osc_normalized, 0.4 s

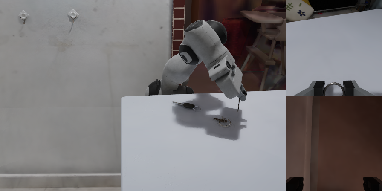R 324 -248 321, -1 -1 -100, 3 -100 1, 78. L -251 654 846, -60 21 -78, 32 95 1, 24. Camera 103 1730 1318, -2 -92 -40, -100 2 0

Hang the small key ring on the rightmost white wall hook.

[0.000, 0.000, 0.000, 0.000, 0.000, 0.000, -1.00, 0.345, -0.231, 0.025, -0.282, -0.062, -0.466, 0.51]
